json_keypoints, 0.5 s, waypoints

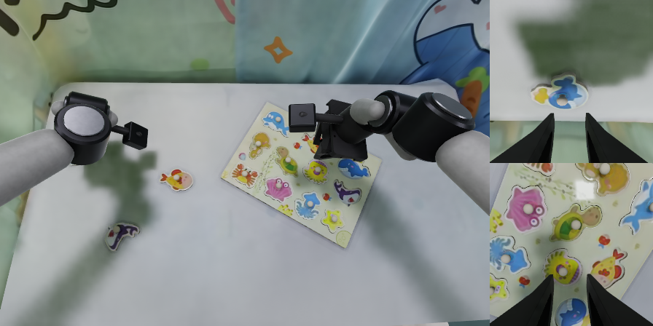R 482 -235 97, 3 26 -97, 100 -9 1, 28. L 520 235 50, 0 45 -89, -100 0 0, 27. Camera 251 -48 607, 37 -7 -93, -5 -100 6
{"right": {"points": [478.3, -266.2, 212.4, 457.9, -232.8, 96.5, 505.7, -237.3, 96.7]}, "left": {"points": [519.8, 181.4, 157.1, 496.0, 235.4, 50.0, 543.2, 235.4, 49.9]}}

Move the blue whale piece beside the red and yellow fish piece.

{"right": {"points": [478.2, -266.1, 212.5, 457.8, -232.6, 96.5, 506.0, -237.0, 96.9]}, "left": {"points": [532.4, 200.9, 148.8, 502.2, 250.4, 41.0, 550.2, 255.8, 40.9]}}
